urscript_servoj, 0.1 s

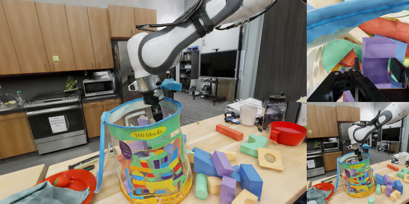R joints 18 16 11 -105 -8 111 -26, 521 255 187, -11 -16 -98, -85 52 1, 52. Camera 113 556 437, 80 -53 -27, -57 -82 -7
servoj([0.3093, 0.2746, 0.2007, -1.8292, -0.1476, 1.9311, -0.4573])
rq_move(104)

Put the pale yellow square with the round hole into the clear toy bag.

servoj([0.3036, 0.2682, 0.2051, -1.8231, -0.1441, 1.9183, -0.4598])
rq_move(106)
